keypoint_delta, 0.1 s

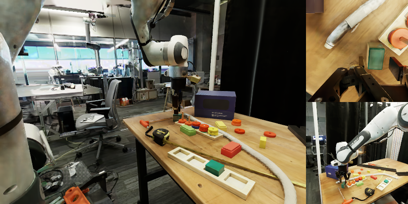R 115 209 726, -1 100 0, -34 0 -94, 42. Camera 261, -1 21 98, 100 3 0

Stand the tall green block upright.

R497512500503500497499500499
